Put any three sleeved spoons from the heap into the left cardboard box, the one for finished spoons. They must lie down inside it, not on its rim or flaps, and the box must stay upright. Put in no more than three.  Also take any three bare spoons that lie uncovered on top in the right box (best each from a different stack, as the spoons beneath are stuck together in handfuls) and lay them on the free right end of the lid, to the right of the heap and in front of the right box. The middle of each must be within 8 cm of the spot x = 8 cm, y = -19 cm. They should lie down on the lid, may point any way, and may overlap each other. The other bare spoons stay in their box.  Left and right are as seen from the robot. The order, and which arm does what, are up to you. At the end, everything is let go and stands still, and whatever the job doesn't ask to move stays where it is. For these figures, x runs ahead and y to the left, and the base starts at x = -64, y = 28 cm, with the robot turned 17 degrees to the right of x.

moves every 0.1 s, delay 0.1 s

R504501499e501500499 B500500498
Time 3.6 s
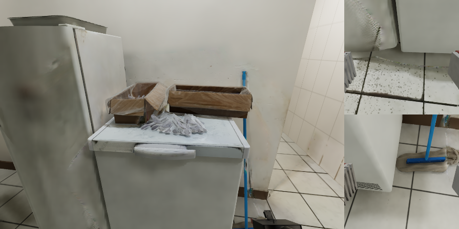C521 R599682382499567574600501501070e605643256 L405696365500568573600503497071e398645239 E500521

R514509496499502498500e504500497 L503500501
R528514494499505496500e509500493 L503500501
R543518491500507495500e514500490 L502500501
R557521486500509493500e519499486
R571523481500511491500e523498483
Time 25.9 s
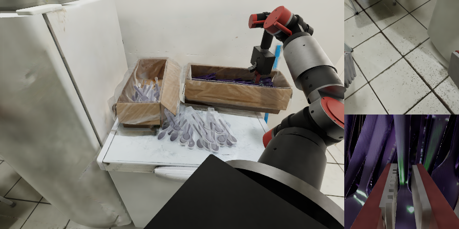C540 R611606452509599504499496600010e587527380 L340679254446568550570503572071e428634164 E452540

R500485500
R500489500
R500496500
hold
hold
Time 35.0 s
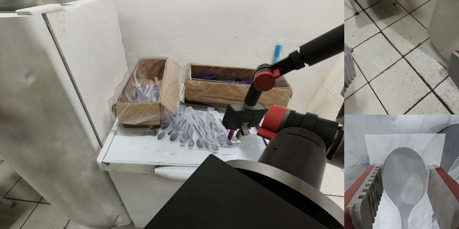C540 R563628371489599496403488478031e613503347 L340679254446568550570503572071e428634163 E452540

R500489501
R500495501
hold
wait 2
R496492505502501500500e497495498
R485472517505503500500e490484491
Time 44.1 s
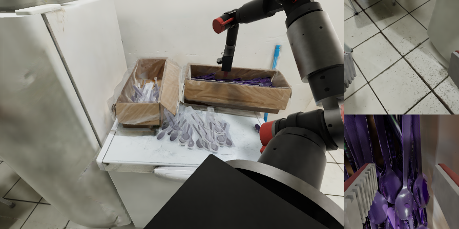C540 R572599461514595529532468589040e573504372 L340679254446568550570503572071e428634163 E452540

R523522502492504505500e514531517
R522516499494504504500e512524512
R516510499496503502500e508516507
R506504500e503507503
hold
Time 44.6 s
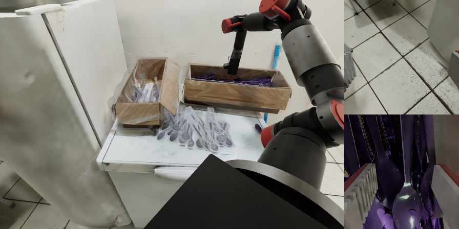C540 R581606461509598519538479590040e578516378 L340679254446568550570503572071e428634163 E452540

hold
hold
hold
R501502500500500500476
R501504501500500500476
R500504501500500500485
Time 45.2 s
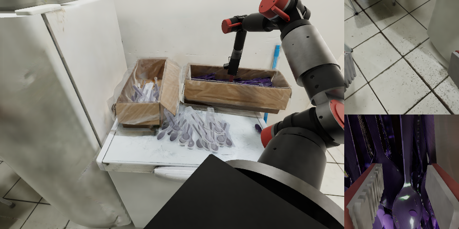C540 R581607461510598519538479590020e578516378 L340679254446568550570503572071e428634163 E452540

R500503501
R501503501
R501503501
R500503501
R500504502
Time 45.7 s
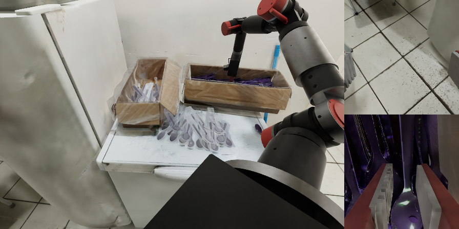C540 R581609462510598519538479590016e578518379 L340679254446568550570503572071e428634163 E452540

R501504501
R501503501
R500503501
R500504501
R500503501
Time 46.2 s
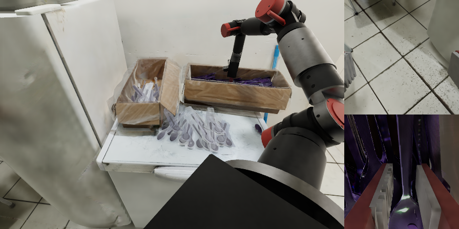C540 R582610462510598519538479590016e577519380 L340679254446568550570503572071e428634163 E452540

hold
hold
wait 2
R500499500500500500495
R500499500500500500495
R500499500500500500494
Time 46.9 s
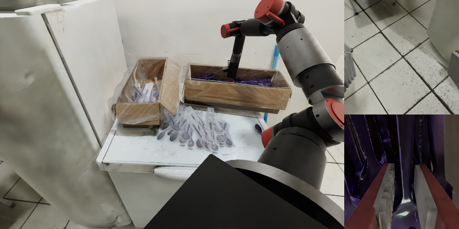C540 R582611463510598519538479590012e577519380 L340679254446568550570503572071e428634163 E452540

R500499500500500500495
R500499500500500500495
R500499500500500500495
R500500500500500500495
R500500500500500500495
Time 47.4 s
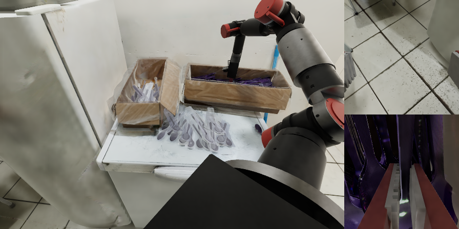C540 R582611463510598519538479590006e577519380 L340679254446568550570503572071e428634163 E452540

R500493500500500500495
R500487500500500500506
R500486500
R500490500
R500495500
hold
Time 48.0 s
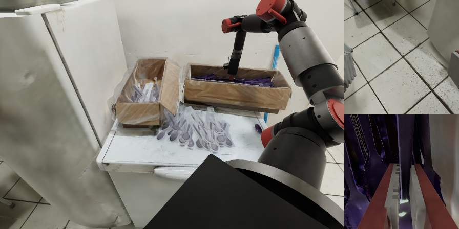C540 R581606463509598519538479590007e577518379 L340679254446568550570503572071e428634163 E452540

hold
hold
R498499499500499500500e500499500
R493494496499495500500e501493497
R487487491499489500500e502486492
R482482485499484499500e505477486
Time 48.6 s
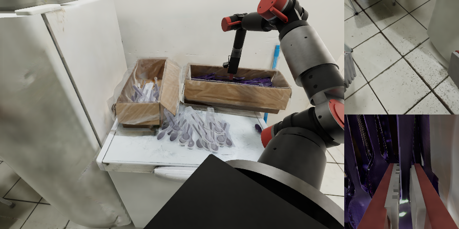C540 R579603461508598519530480593007e578514377 L340679254446568550570503572071e428634163 E452540

R481477480499480499500e507473482
R483472475500477498500e511469476
R487470470500477497500e515468471
R493469464500475497500e518467466
R500471459500475497500e522469461
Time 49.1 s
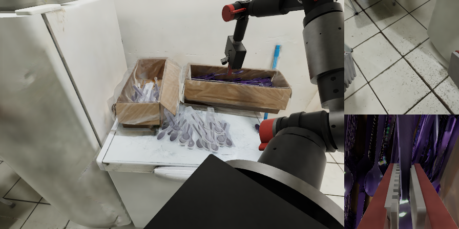C540 R571590446504598520487481597007e585500363 L340679254446568550570503572071e428634163 E452540

R507474456501476497500e526472457
R513479454501478496500e528477454
R516483455501480497500e529483454
R518490454501481497500e528488455
R518495458500484498500e526494458
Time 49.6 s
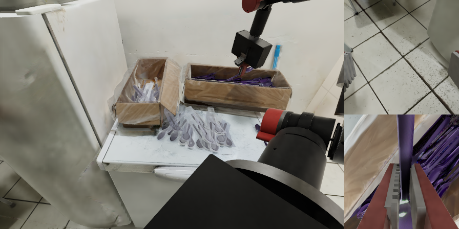C540 R578581421502598522447483583007e598489341 L340679254446568550570503572071e428634163 E452540

R517499462500487499500e524498463
R513502469500490500500e519500469
R509503475500492500500e514501476
R505501487500496500500e509501486
R502500496e503501495
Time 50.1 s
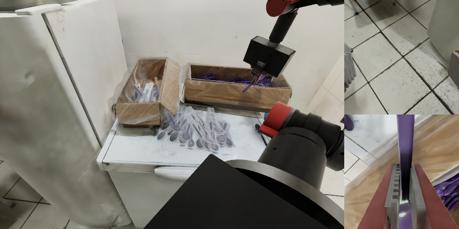C540 R584582406499598521433484573007e607488327 L340679254446568550570503572071e428634163 E452540

hold
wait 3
R503507497500497499500e501500500
R510528489498490496500e504503504
R516552477494482493500e508508510
R517568463491474492500e510512515
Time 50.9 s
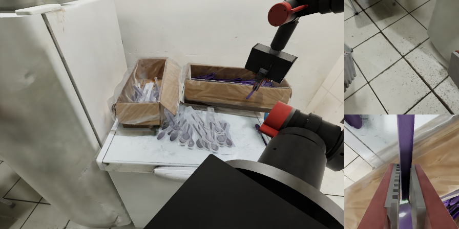C540 R587590402501598519425488565007e609489326 L340679254446568550570503572071e428634163 E452540

R513573451490469494500e511513515
R506570440489468497500e511514515
R499559437489469501500e510514513
R495542445491475503500e508511510
R495525463494485502500e505507507
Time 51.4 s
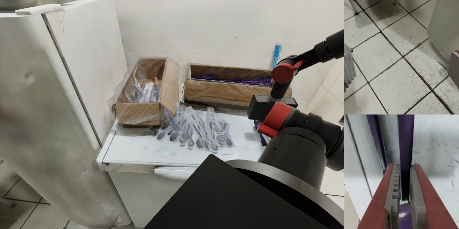C540 R591627371500600500401501511007e614496333 L340679254446568550570503572071e428634163 E452540

R498509486497494501500e502503504
R500501498
hold
hold
hold
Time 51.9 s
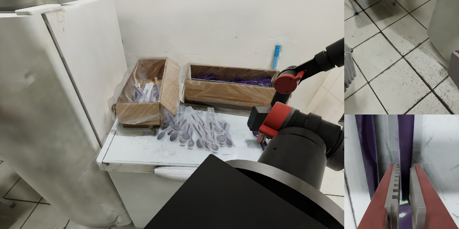C540 R590629367499600497400500505007e615497334 L340679254446568550570503572071e428634163 E452540

R500494500500500500535
R500488500500500500535
R500485500500501500526
R500485500500501500514
R500487501
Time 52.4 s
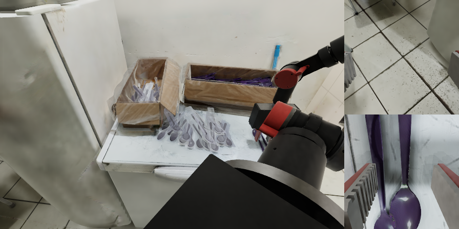C540 R590624366500600496400500506041e615495331 L340679254446568550570503572071e428634163 E452540

R500494501
hold
hold
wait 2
R498497503e497497500
R493491511502502499500e491493502
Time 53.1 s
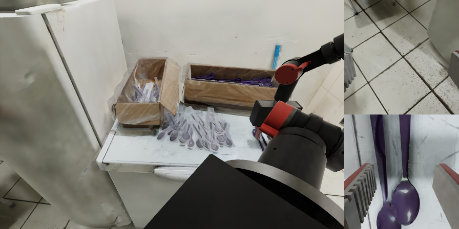C540 R590622367499600497400500506041e612493329 L340679254446568550570503572071e428634163 E452540

R486483520505504497500e482487505
R476477527506505497500e472482509
R464475531506505497500e463480513
R453475529506506498500e457481516
R441478523505505499500e452483517
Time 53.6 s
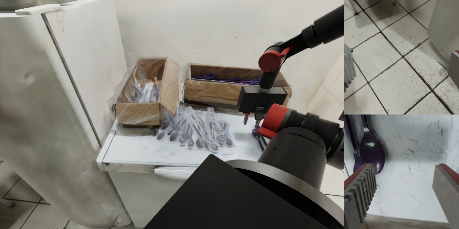C540 R574611381505600507401503516041e597486335 L340679254446568550570503572071e428634163 E452540

R429484515503503500500e446487520
R421492504500503501500e443491521
R420500491498503502500e444496520
R422506479496502502500e447500517
R431509473495501502500e453504515
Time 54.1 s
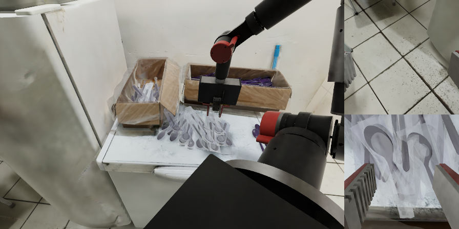C540 R533607382502600507403501523041e571482344 L340679254446568550570503572071e428634163 E452540

R442510470494501502500e460506512
R458509473494501501500e470506509
R476506483497500500500e482504505
R491502494e494501502
R498500499
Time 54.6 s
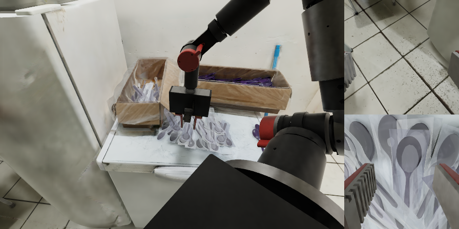C540 R513611371500600500403500523041e556485350 L340679254446568550570503572071e428634163 E452540

hold
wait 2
R500510503500501501500e498504507
R498532507502501502500e490514520
R496546503501500504500e483521528
R497538495499499504500e487518522
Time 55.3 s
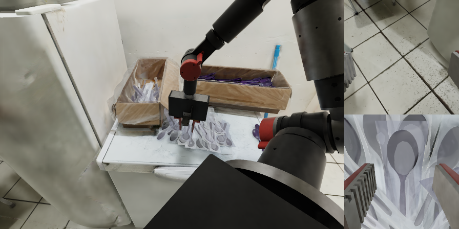C540 R512622374497600502403496524041e554488354 L340679254446568550570503572071e428634163 E452540

R500517496e494508510
R500503499
hold
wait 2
R500499500500500500495
R500499500500500500495
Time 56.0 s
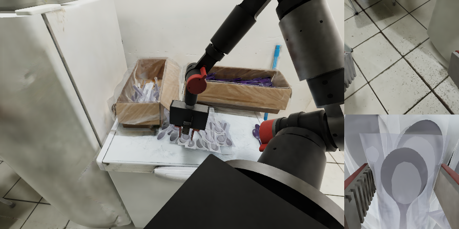C540 R512627372495600501403495525039e551491359 L340679254446568550570503572071e428634163 E452540

R500500500500500500493
R500500500500500500493
R500500500500500500493
R500499500500500500493
R500499500500500500493
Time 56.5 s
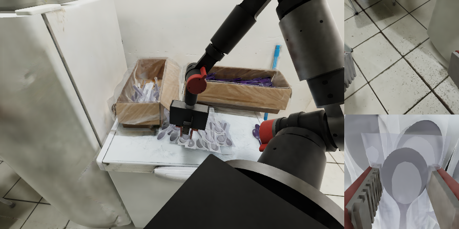C540 R512627372495600501403495525031e551491358 L340679254446568550570503572071e428634163 E452540

R500500500500500500495
R500494500500500500495
R500488500500500500506
R500486500
R499489500
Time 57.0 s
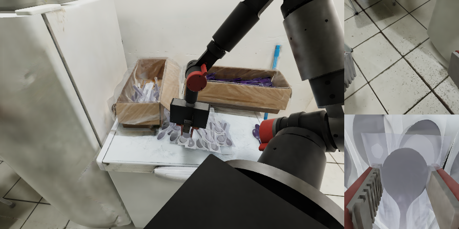C540 R513623372496600501403496524031e553490358 L340679254446568550570503572071e428634163 E452540

R500495500
hold
hold
hold
R494492502501498501500e504498498
R482470505504495502500e513492490
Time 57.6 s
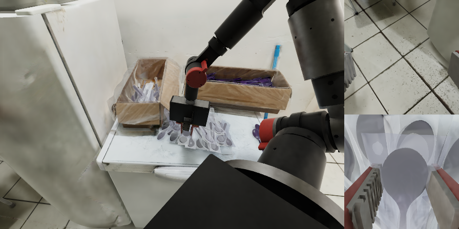C540 R512621372496600501403495523031e557488355 L340679254446568550570503572071e428634163 E452540

R470443506507492504500e523485480
R467425503509490505500e529483474
R472419497509490505500e531485472
R482430493508492504500e527489476
R491453493505495503500e519494484
